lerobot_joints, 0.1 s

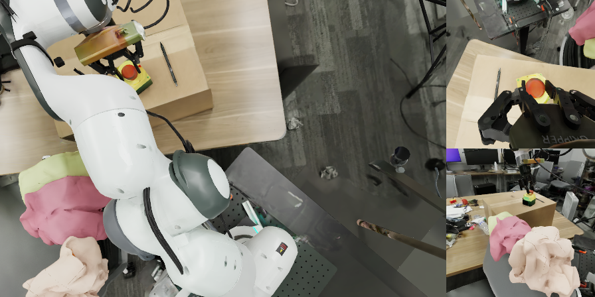R joints 5 36 -30 -71 15 77 -4, 572 -155 311, -41 16 -90, 35 94 0, 41. Camera 208 -119 1136, 6 -7 -100, -74 -68 0
{"j1.pos": 4.8, "j2.pos": 35.8, "j3.pos": -30.4, "j4.pos": -71.4, "j5.pos": 15.5, "j6.pos": 76.7, "j7.pos": -3.9, "grip.pos": 52}

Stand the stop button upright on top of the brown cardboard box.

{"j1.pos": 5.2, "j2.pos": 35.5, "j3.pos": -30.4, "j4.pos": -72.6, "j5.pos": 15.4, "j6.pos": 77.5, "j7.pos": -3.8, "grip.pos": 1}
